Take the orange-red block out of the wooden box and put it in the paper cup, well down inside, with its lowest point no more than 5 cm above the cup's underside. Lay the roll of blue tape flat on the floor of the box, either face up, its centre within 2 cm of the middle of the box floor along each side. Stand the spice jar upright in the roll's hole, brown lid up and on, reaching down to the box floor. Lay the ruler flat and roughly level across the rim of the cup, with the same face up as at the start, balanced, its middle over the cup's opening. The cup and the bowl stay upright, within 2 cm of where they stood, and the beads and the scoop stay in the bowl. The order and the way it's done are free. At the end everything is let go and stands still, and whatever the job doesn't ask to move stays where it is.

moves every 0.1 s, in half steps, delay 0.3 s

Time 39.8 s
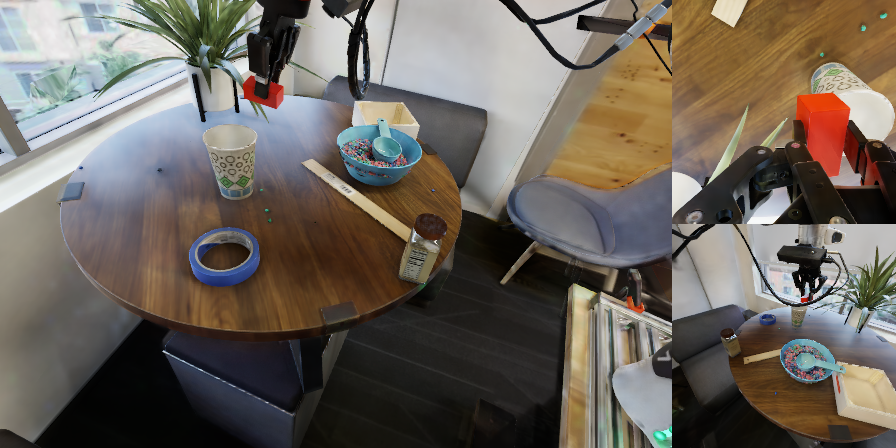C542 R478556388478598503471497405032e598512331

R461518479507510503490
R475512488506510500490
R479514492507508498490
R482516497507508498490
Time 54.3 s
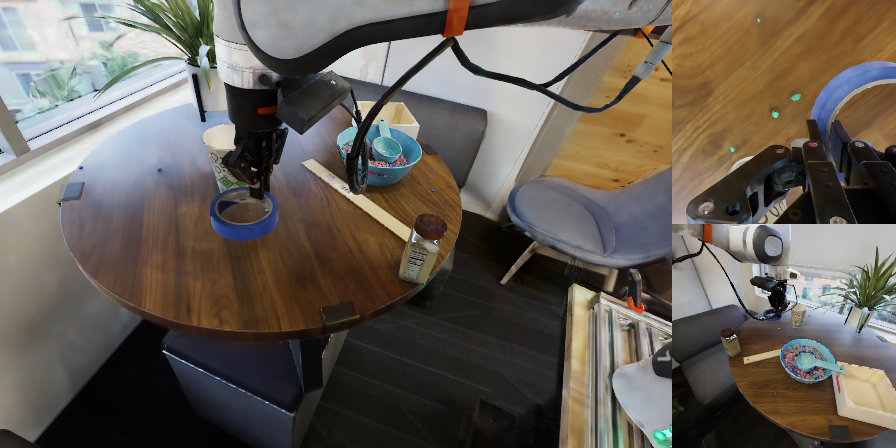C542 R483582361498600499459499409013e597508320

R565480565501502496490
R553482557
R556482560501502496490
R558482561501504496490
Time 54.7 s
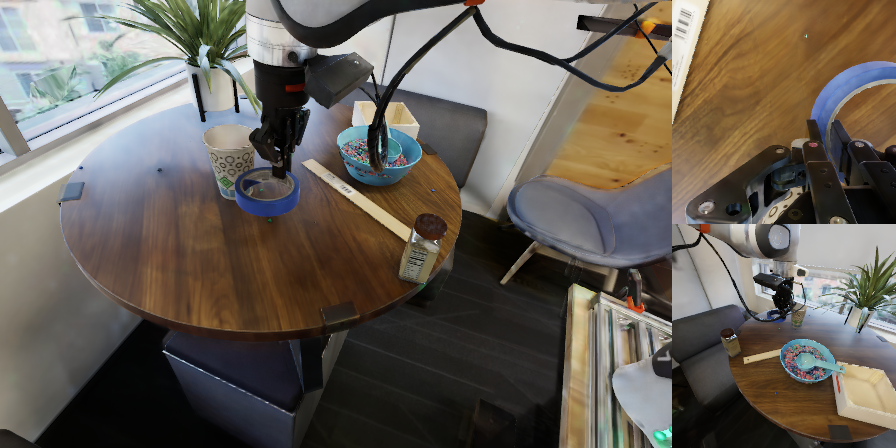C542 R491579371499600499457499410013e602504323

R562480568
R554484555
R555484557501502498490
R556486560501502498490
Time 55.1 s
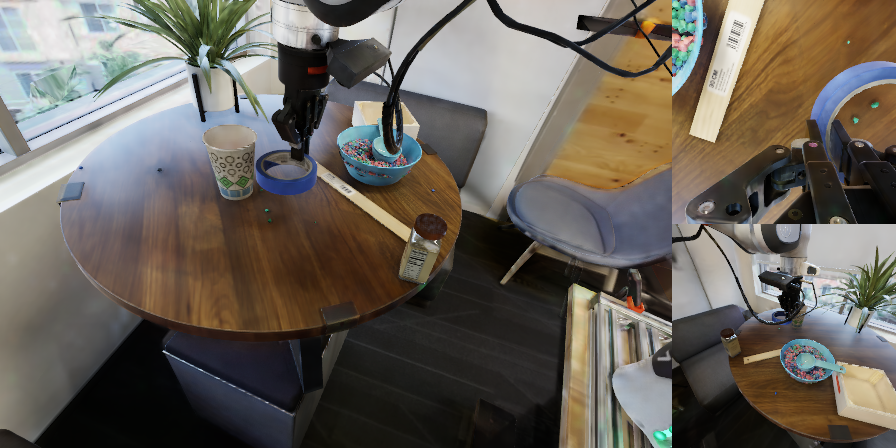C542 R497576379499600500455499411013e605502325

R560484568501504498490
R550488555
R551488558499502497490
R553488559499502497490
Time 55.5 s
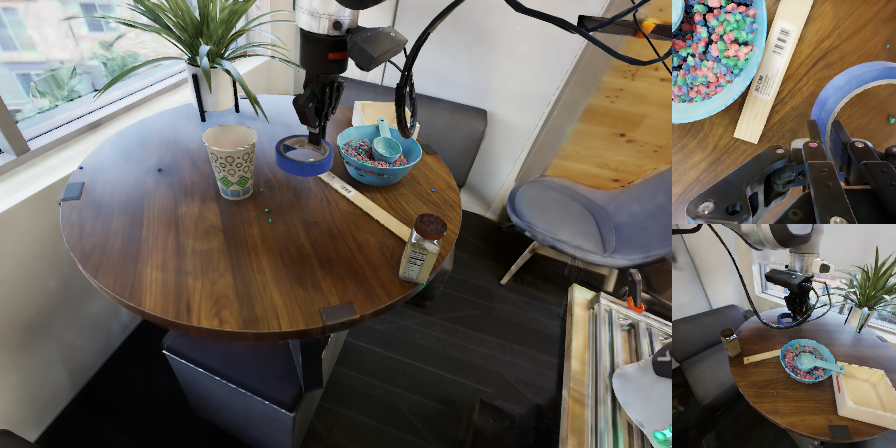C542 R504574389499600500453499412013e608500327

R557486569499504497490
R546488554
R545488556
R546488560499502497490
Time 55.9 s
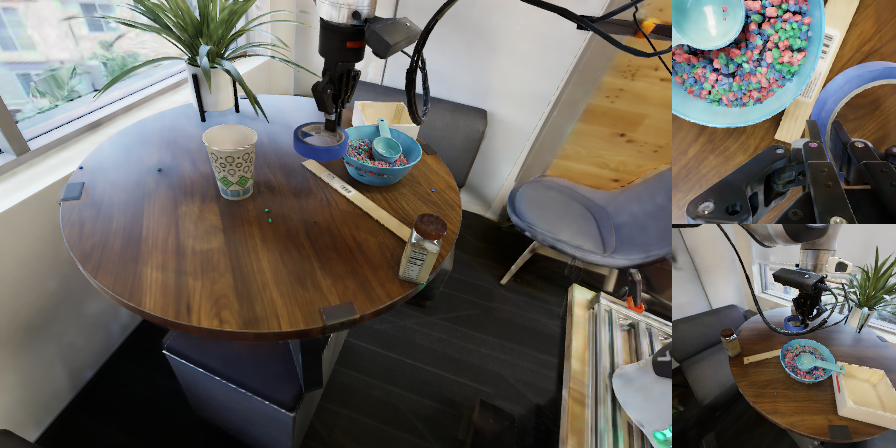C542 R511572399499600500450500413013e610499330

R548486570499502497490
R538488557
R539488562498502499490
R538490568500504500490
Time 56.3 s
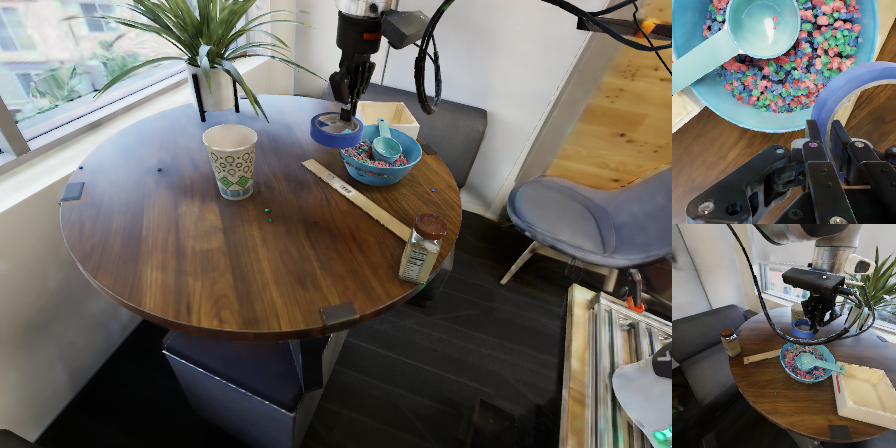C542 R518571408500600500448500414013e612499333

R541490578
R531492563
R532496568499502497490
R532498572499504497490
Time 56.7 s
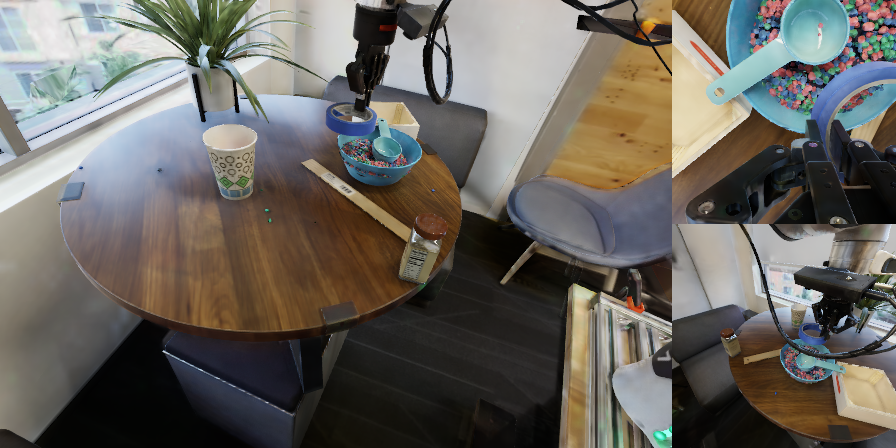C542 R525569418499600500446500416013e614499336

R536500584
R526502572
R527504575501502498490
R528504577
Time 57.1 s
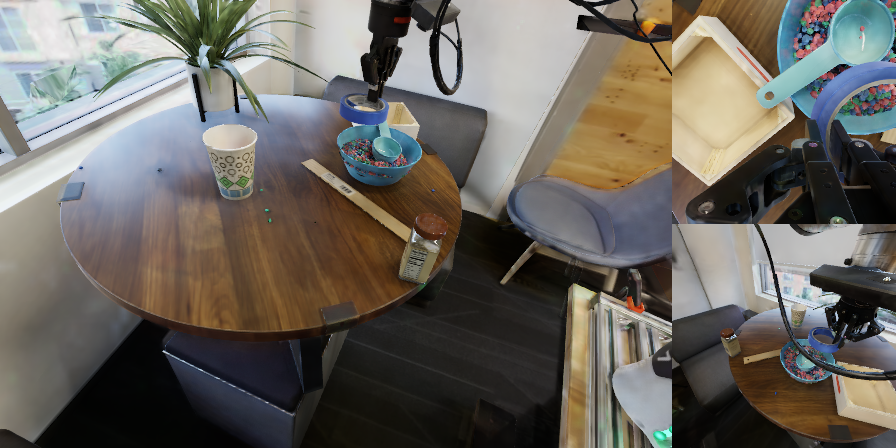C542 R532568427499600499444499417013e615500339

R534504584501504498490
R527504570
R529508571
R524510567501500496490
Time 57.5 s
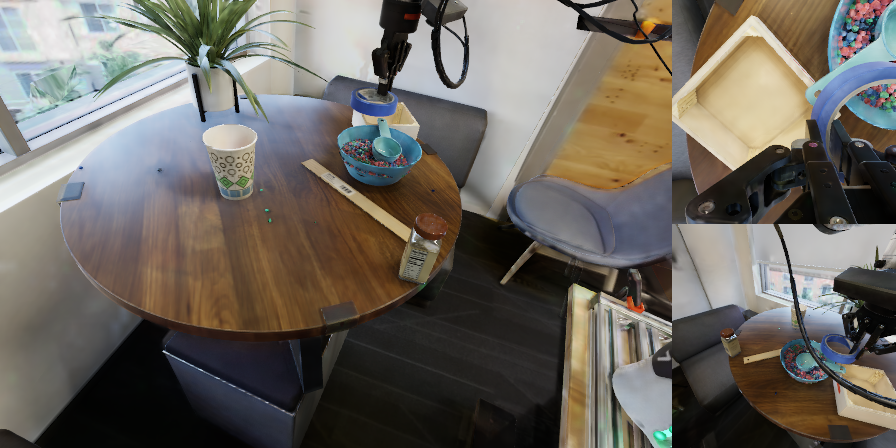C542 R538568437499600499442499418013e615503344

R523510564
R520510561501502496490
R516510553
R507508539
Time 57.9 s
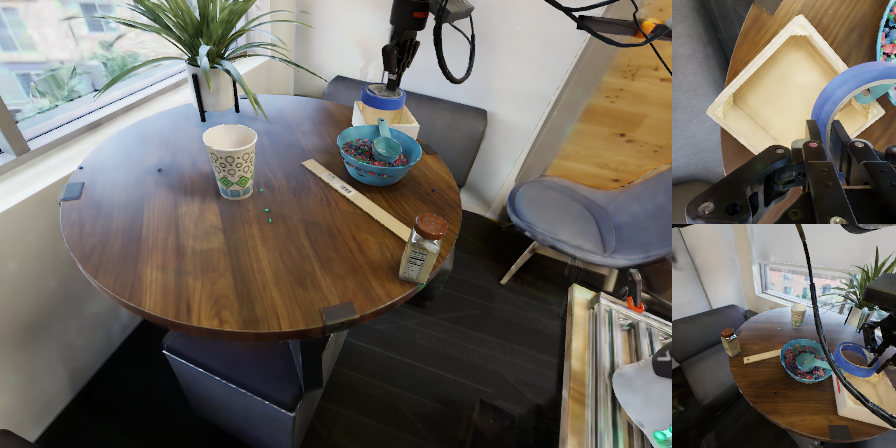C542 R544569446499600499440499420013e615507349

R503510531
R501512526
R502512524
R503512525
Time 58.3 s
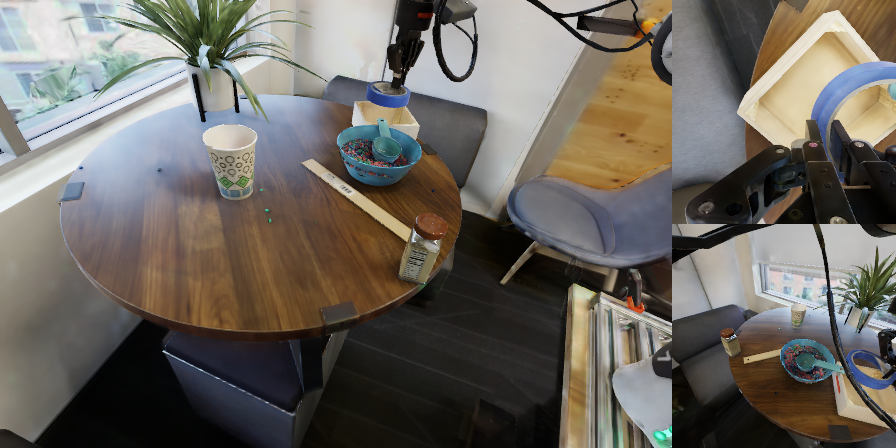C542 R547570452499600499439499421013e615510353

R505512526
R506514524
R505512521
R500510517
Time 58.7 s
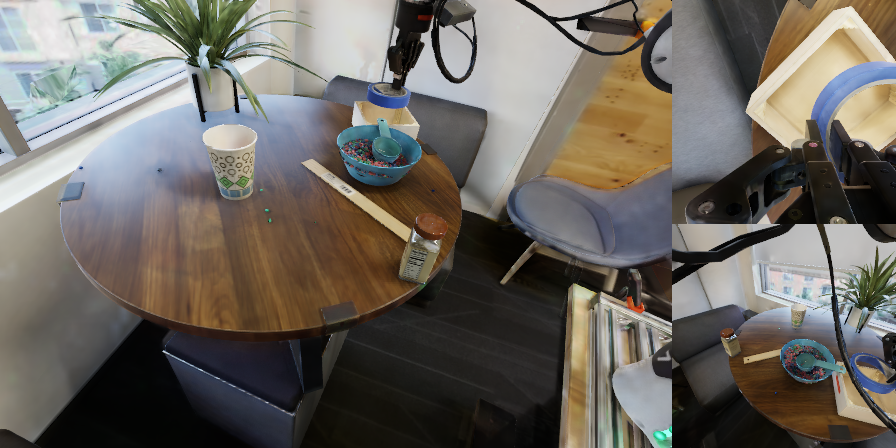C542 R548572454499600499439499421013e615512354

R497506514
R495504513
R496502511
R496502511
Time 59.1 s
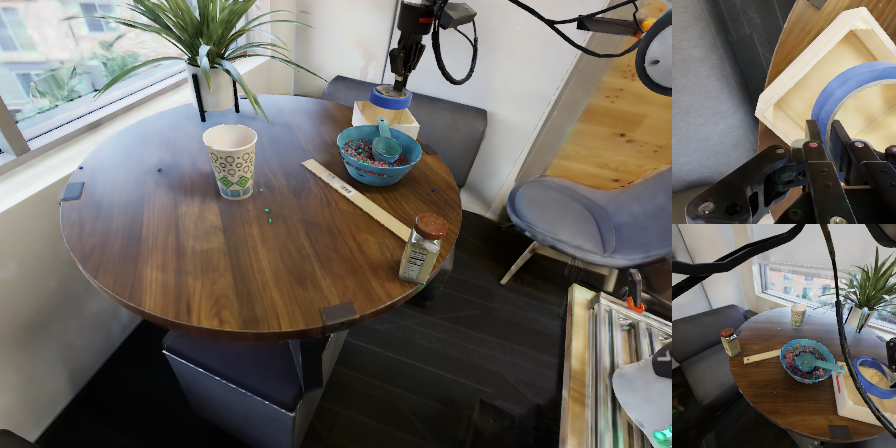C542 R549573455499600499439499421013e615513355

R496504509
R497502507
R497502503
hold
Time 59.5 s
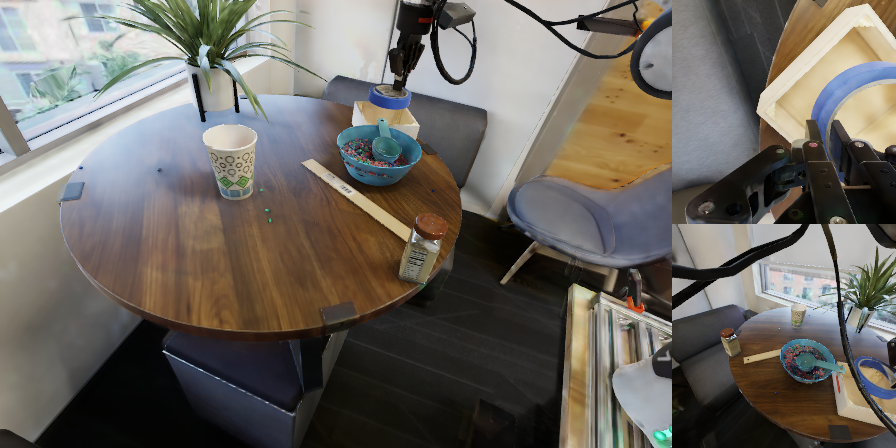C542 R549573456500600499440499420013e615514356

hold
R501496498
R501498496
hold
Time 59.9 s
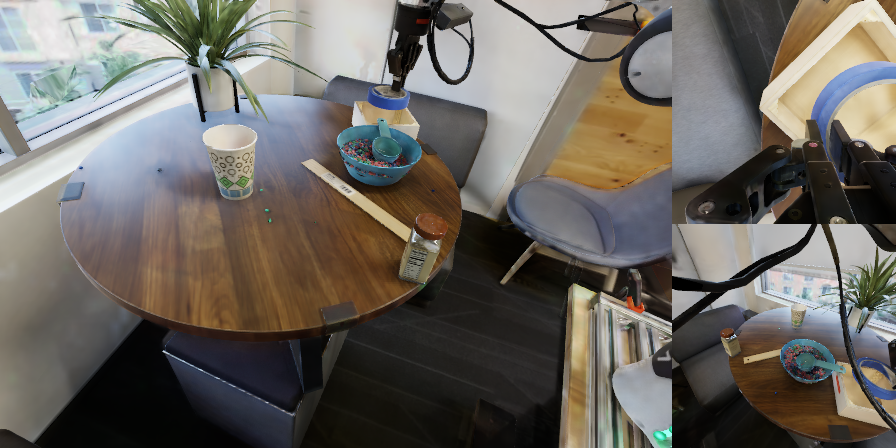C542 R548574457500600500440500420013e614515357

hold
hold
hold
hold
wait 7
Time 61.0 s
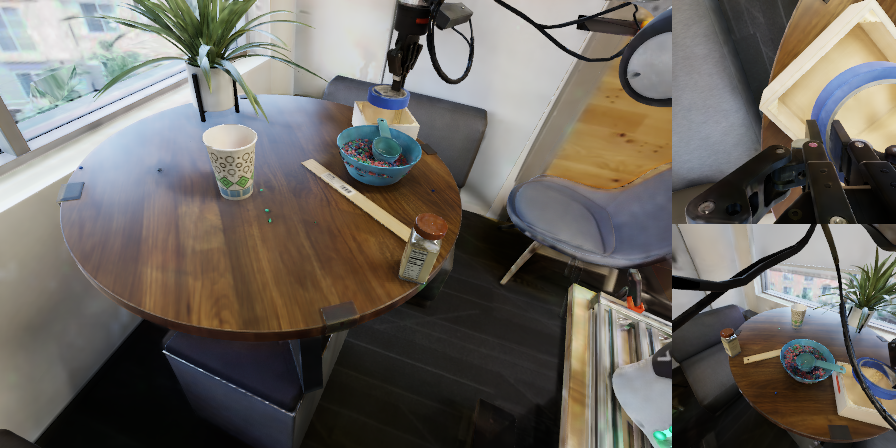C542 R548574457501600500440500420013e614515357

R500496500
hold
hold
hold
hold
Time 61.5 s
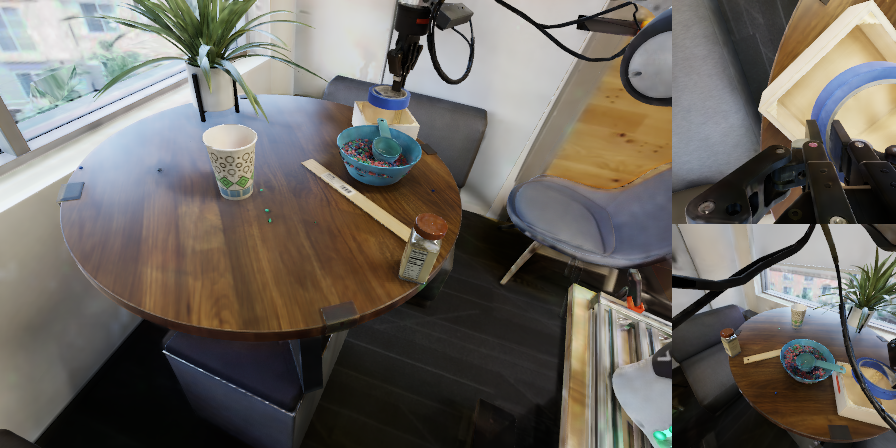C542 R549573457500600500440500420013e614515357

hold
R502518501
R504536500
R503558499
R503570499
R501556498
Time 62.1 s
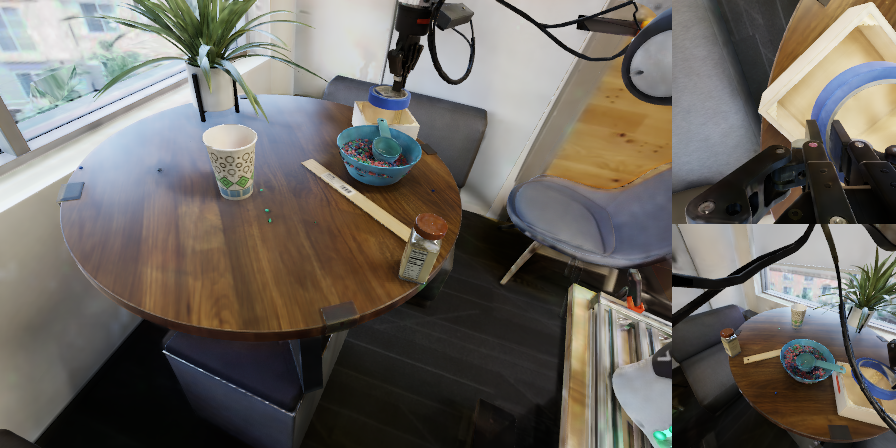C542 R549575456501600499440500420013e614515356

R500550500
R500540500
R499536502
R499532502
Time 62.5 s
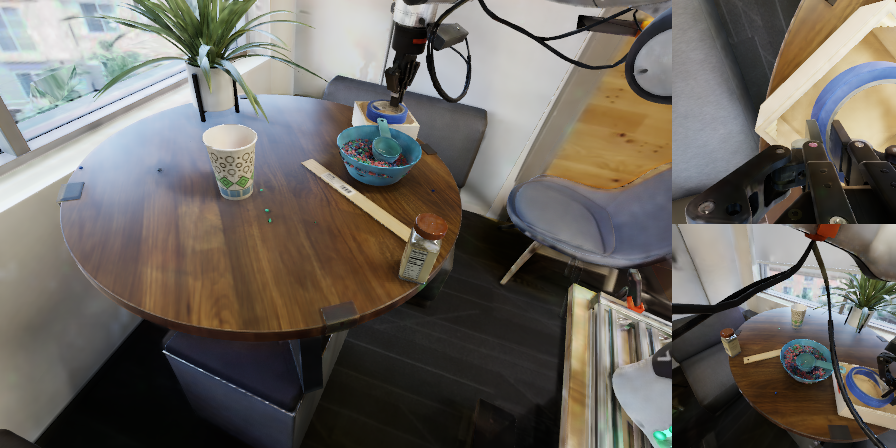C542 R549585456501600499439500421013e613514356

R497522501
R497518503
R494514504
R494516504
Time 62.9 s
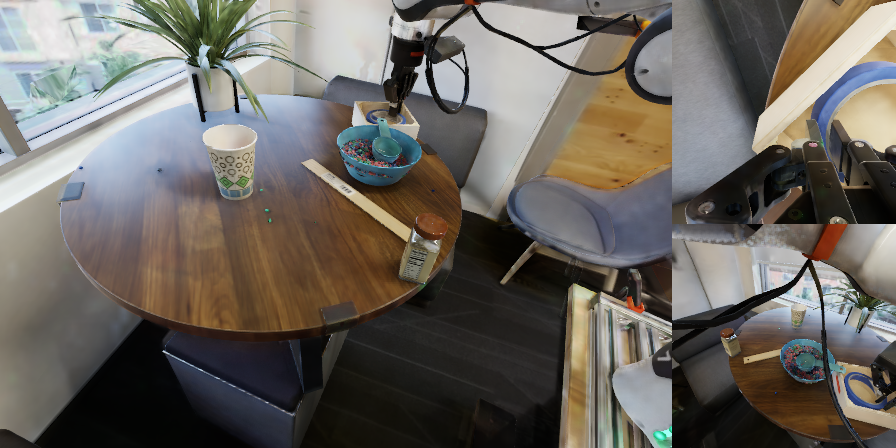C542 R550590456501600499439500421013e613514355

R492518505
R492520505
R492520505
R491514507
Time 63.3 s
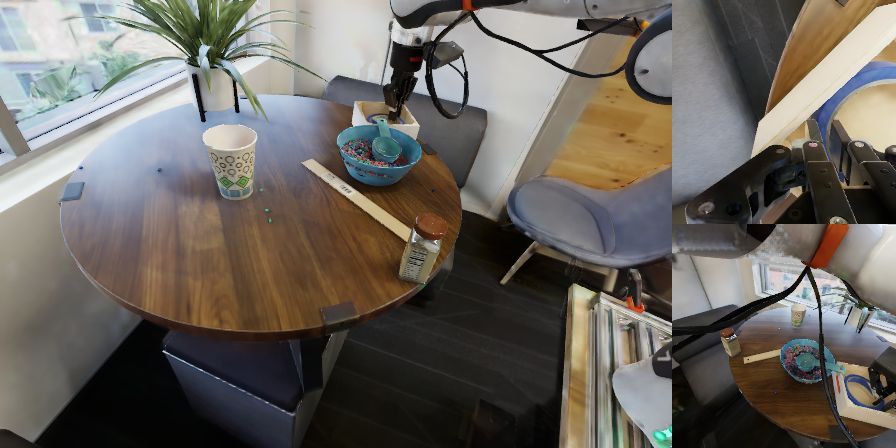C542 R550593456501600499439500421013e613514355

R491510507
R489506506
R489504506
R489504506
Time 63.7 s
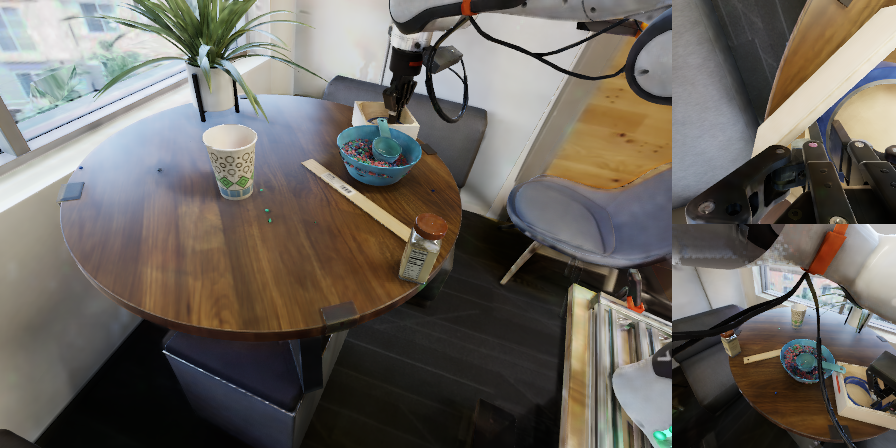C542 R550594456502600499439500421013e613514355

R489504506
R491504507
R493504506
R496504505
R498504506
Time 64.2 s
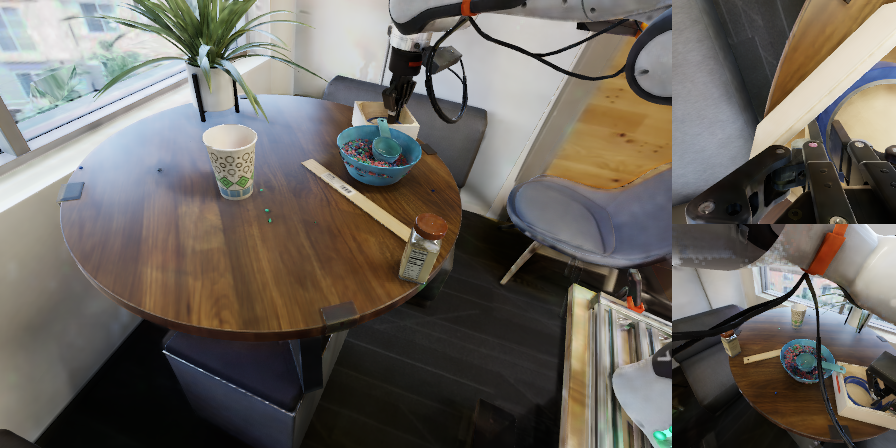C542 R549594456501600500440500420013e613514355

R500504506
R500504504
R500500504
R500500504
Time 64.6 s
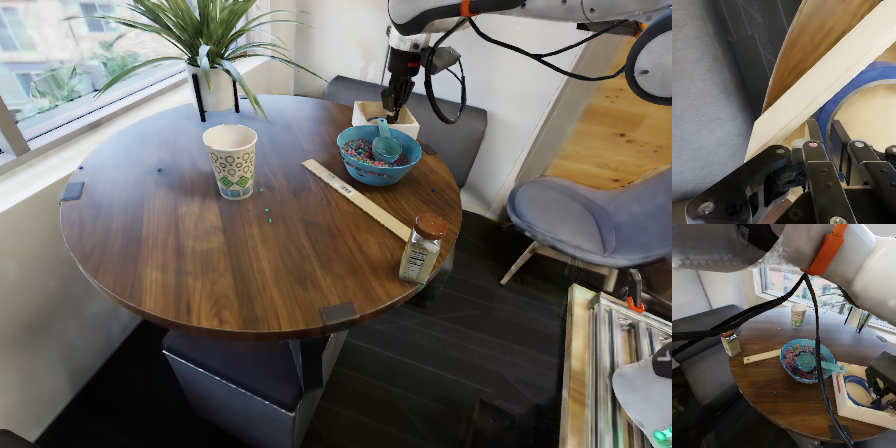C542 R549595456500600500440500420013e613514355

R499500504
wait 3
R499500502500500500514
R499500502500500500507
R500500500500500500507
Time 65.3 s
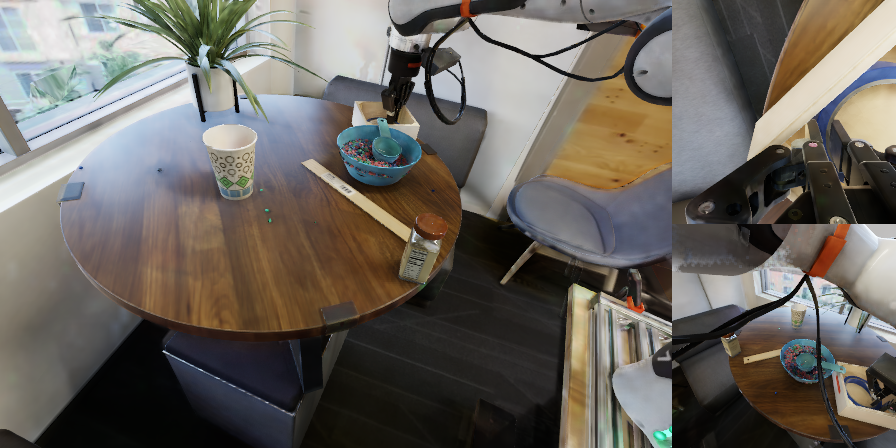C542 R549595456500600500440500420013e613515355

hold
hold
hold
hold
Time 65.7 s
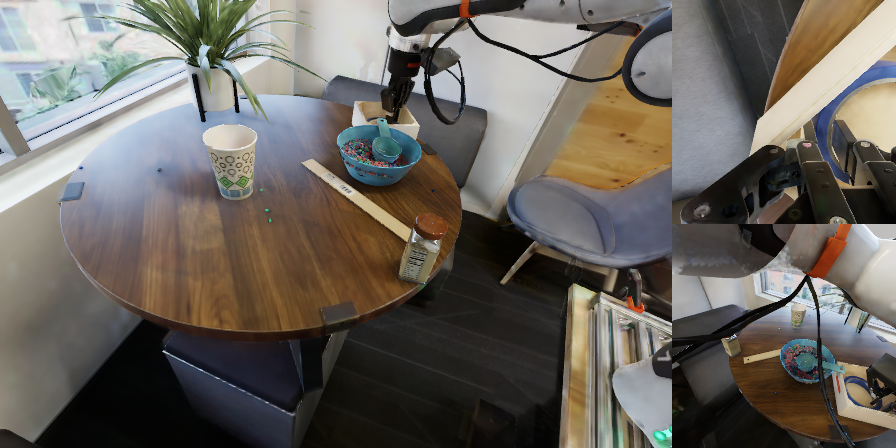C542 R549595457500600500440500420019e613515356

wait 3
R501478498
R501458498
R502428490
R506408479
R508400439497504497500
R509402403497504497500
R511424382496506494540
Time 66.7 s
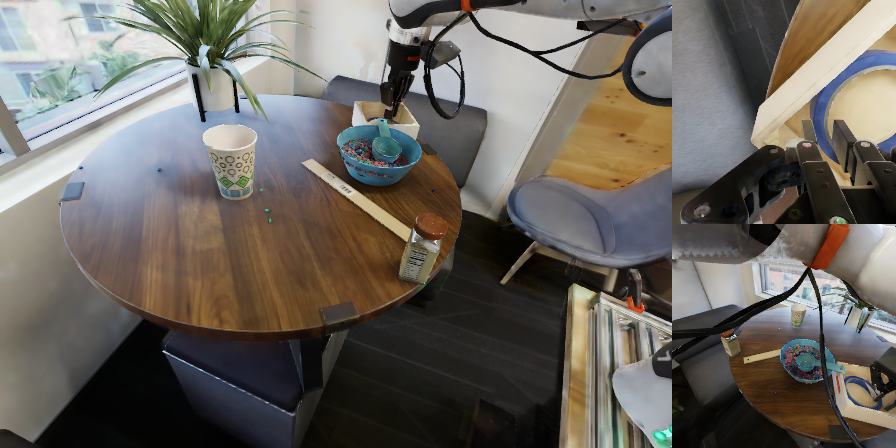C542 R547587457498600501441500419019e614512354

R515448366496508494540
R522466365496508494540
R528482393496508494540
R530488400498508495532
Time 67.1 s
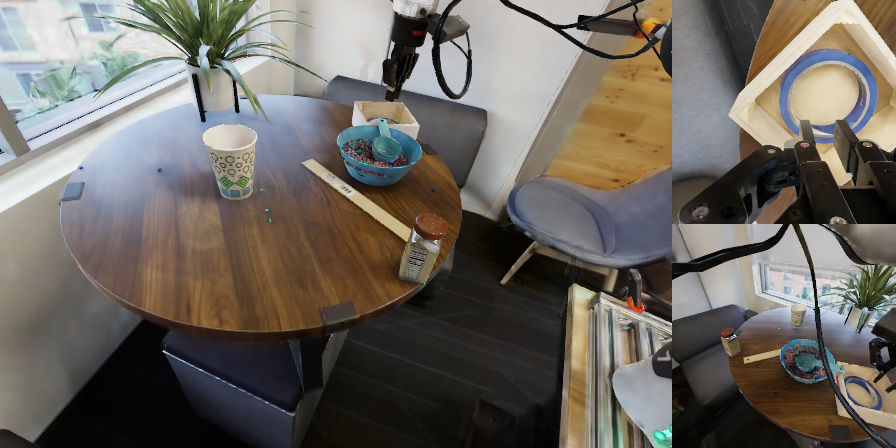C542 R544575447497600501441500419031e616506348

R527492401500508496523
R524492393501508496515
R520492409503506499506
R519492405503506499500
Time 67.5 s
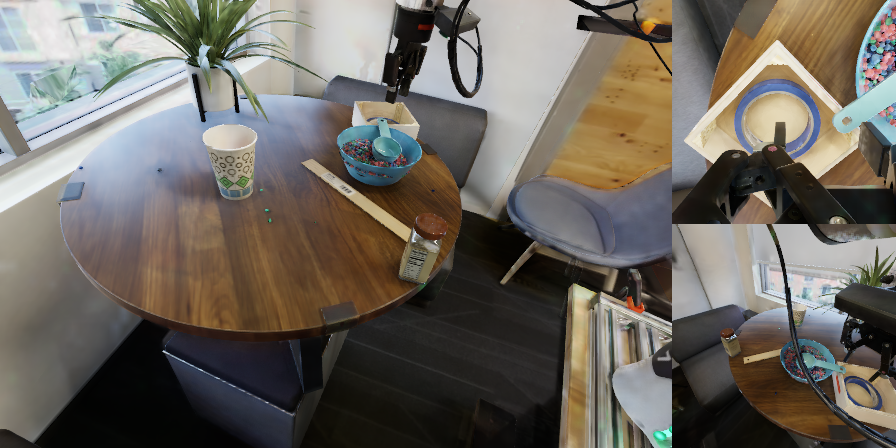C542 R545572434499600499440499420066e620497340

R521492401503508499500
R520494390501508498500
R520496409501506498500
R519496406503506499500
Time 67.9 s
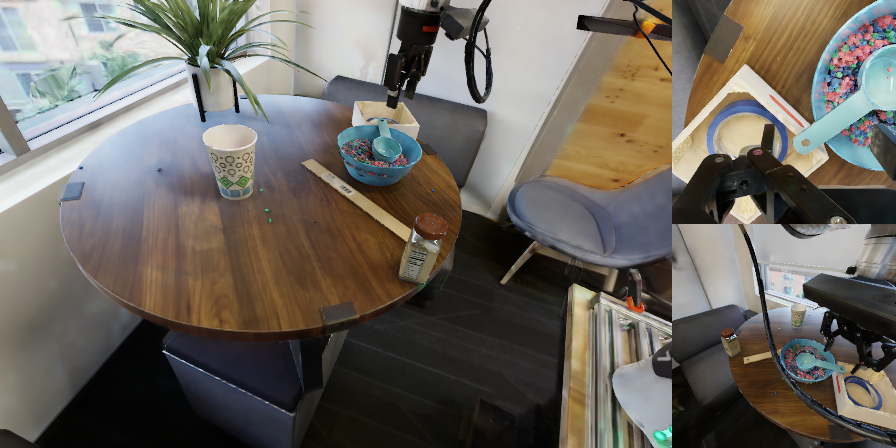C542 R544570422500600499439499421072e624492333

R519498405503506499500
R519500394503508499500
R519500411503506499500
R520500409503506499500
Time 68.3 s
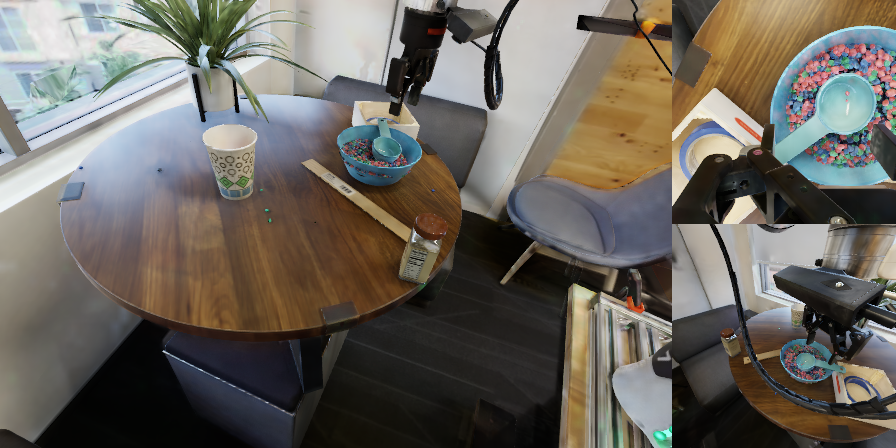C542 R544569410500600499438499421072e629488327

R521500405502506501500
R520502396502508501500
R519502415503506499500
R521502412504506500500
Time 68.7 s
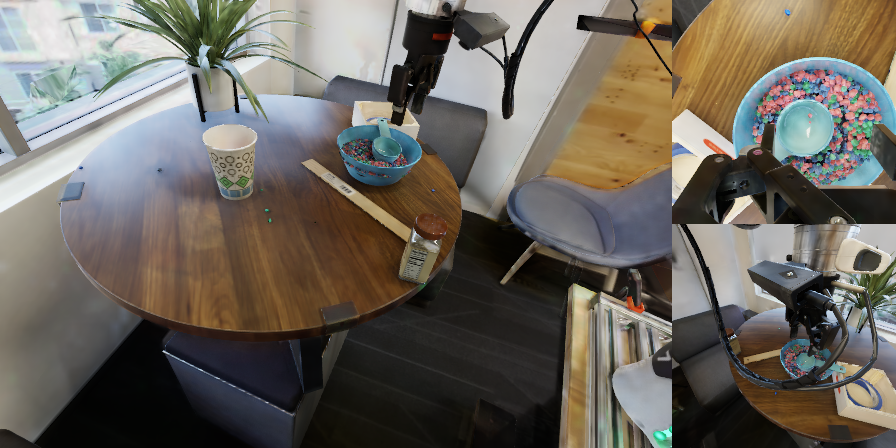C542 R543568398500600498437499422072e635485322

R520504409504506500500
R520504398504508500500
R519504417503506499500
R519504415503506499500
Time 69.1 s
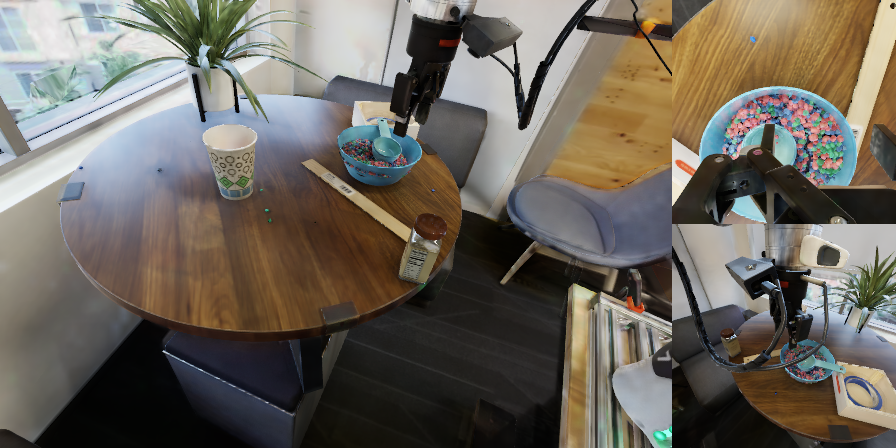C542 R542567386500600499437499423072e640482318

R520506413504506501500
R519506405504508500500
R520506420504506500500
R521506418504506500500
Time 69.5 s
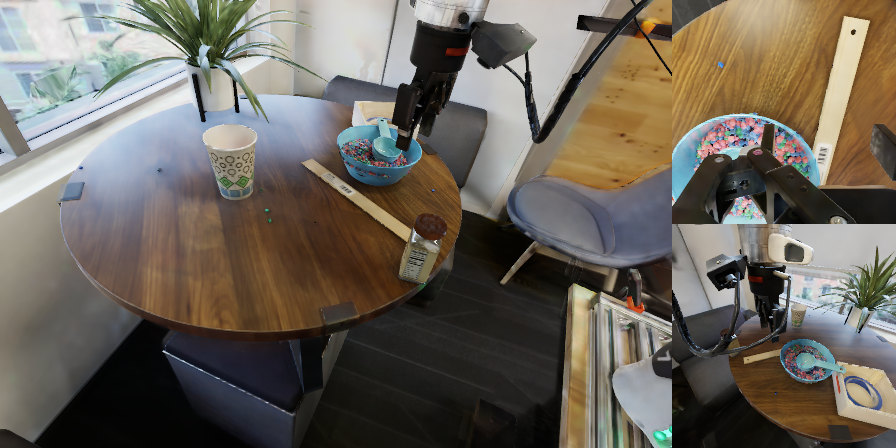C542 R541567373500600498436499423072e644481315

R519508415504506501500
R519508406504508500500
R520508424504506500500
R520508424504506500500
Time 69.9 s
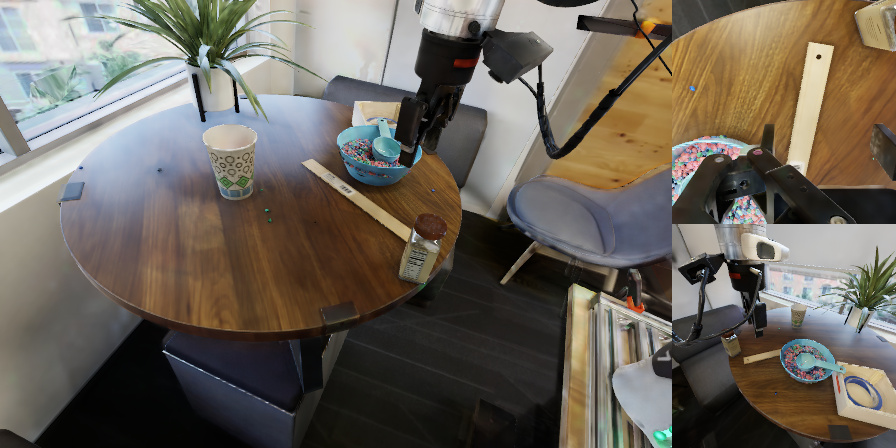C542 R541567361500600498435499424072e648480312

R522510431502506501500
R521510433502506501500
R519510439502506501500
R519510445502506501500
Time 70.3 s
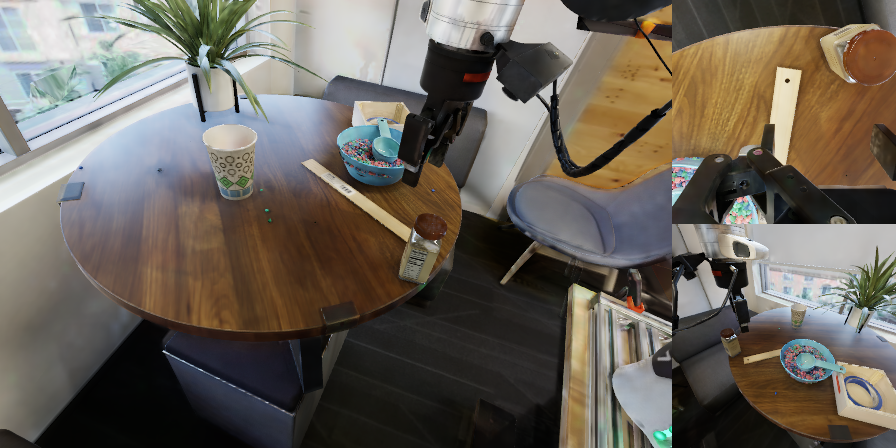C542 R540567350500600499434499425072e652480309

R519510460502506501500
R518512468502506501500
R519514473502506501500
R517516472502506501500
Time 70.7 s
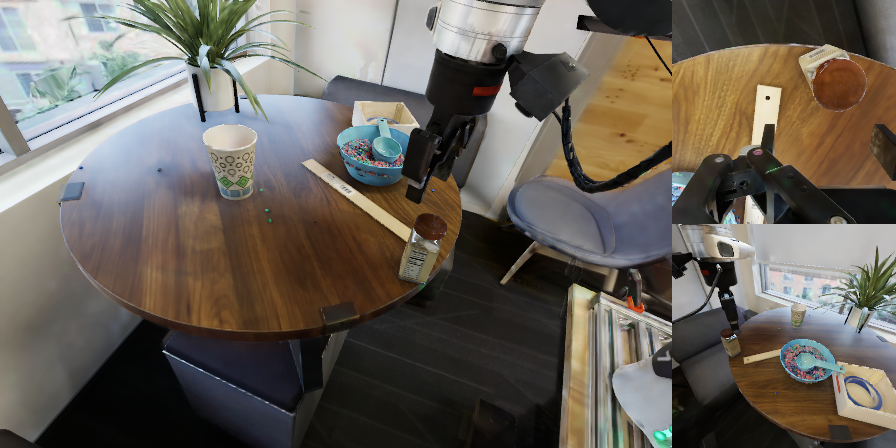C542 R540567342501600499434500425072e654479308

R517516472502506501500
R517516472
R517514472
R518514475
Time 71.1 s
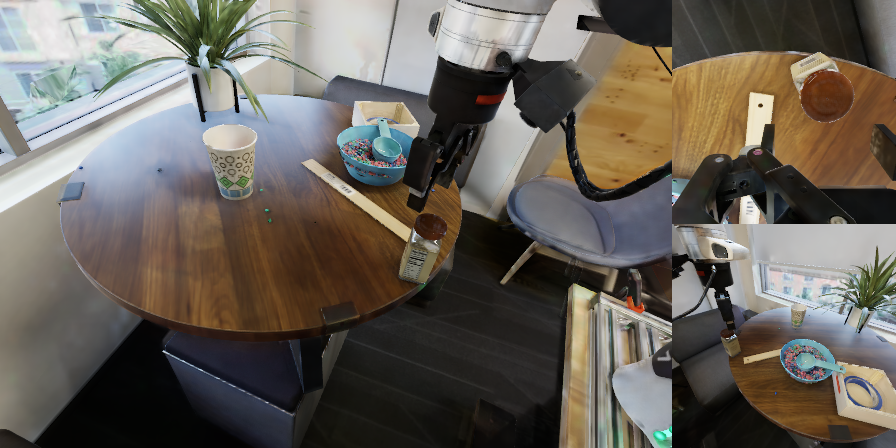C542 R540568339501600499434500425072e654479307

R518510481
R518510486
R519508490
R519508490
